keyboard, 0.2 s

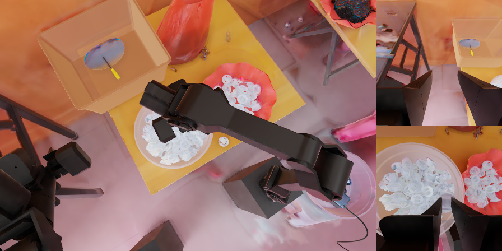R 4 634 195, 0 95 30, 89 -14 43, 11. L -313 520 67, -39 64 66, 86 -1 52, 40. Camera 796, -1 97 25, 100 1 0

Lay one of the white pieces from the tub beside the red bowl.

R> r7 x9
